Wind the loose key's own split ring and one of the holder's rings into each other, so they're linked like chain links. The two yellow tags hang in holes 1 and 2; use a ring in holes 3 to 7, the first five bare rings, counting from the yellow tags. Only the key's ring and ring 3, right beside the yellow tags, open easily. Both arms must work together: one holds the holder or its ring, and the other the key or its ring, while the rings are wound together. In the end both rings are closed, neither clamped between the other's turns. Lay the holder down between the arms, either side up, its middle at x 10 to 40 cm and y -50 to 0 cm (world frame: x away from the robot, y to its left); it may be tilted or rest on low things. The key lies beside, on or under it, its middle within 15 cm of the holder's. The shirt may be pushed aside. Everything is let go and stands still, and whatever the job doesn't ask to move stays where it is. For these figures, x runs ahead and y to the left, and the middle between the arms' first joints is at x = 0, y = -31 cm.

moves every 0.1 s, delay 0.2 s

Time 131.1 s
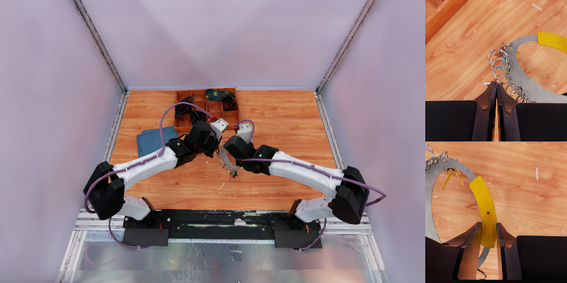C559 R527702353495572570599493515018 L503698362557560556571498429003

L499502499
L499502499
L499502499
L499502500
L499501500
L499500499
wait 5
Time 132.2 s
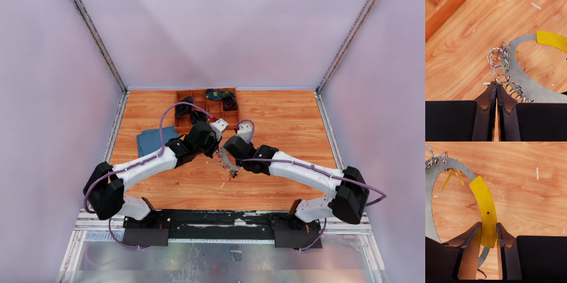C559 R527702352495572569599493515018 L503698362558560556571498429003

L500499502
L500498503
L500498503
L500497504
L500497504
L500497504
L500497504
L500497505
L500497505
L500497505
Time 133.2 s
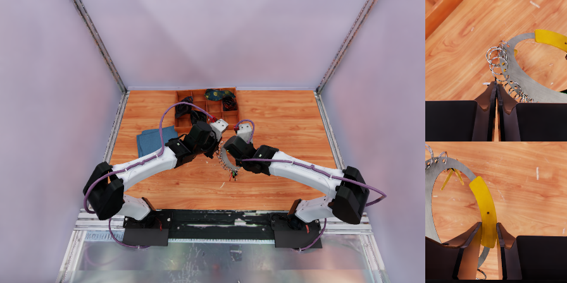C559 R527702352495572569599493515018 L503698361558561555570498429003

L500498505
L500499505
L500500504
L500500504
